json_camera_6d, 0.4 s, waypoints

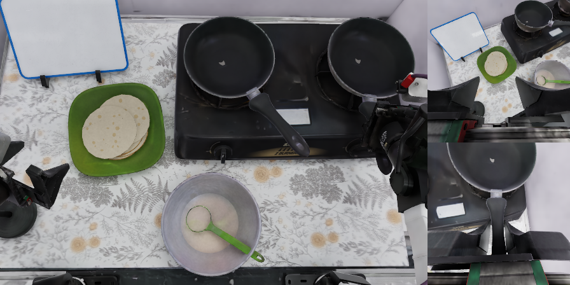R 354 -36 699, 13 -55 82, 99 12 -8, 29. L -305 24 559, 36 -68 64, 91 40 -8, 92. Camera 852, 3 -26 -96
{"right": {"position": [0.354, -0.036, 0.699], "rotation": [0.054, -0.824, -0.564, 0.990, 0.119, -0.079], "gripper": 0.029}, "left": {"position": [-0.305, 0.024, 0.559], "rotation": [0.204, -0.616, -0.761, 0.910, 0.405, -0.084], "gripper": 0.092}}

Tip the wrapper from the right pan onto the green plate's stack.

{"right": {"position": [0.351, -0.035, 0.701], "rotation": [0.052, -0.830, -0.556, 0.991, 0.113, -0.076], "gripper": 0.062}, "left": {"position": [-0.305, 0.024, 0.559], "rotation": [0.204, -0.616, -0.761, 0.910, 0.406, -0.084], "gripper": 0.092}}
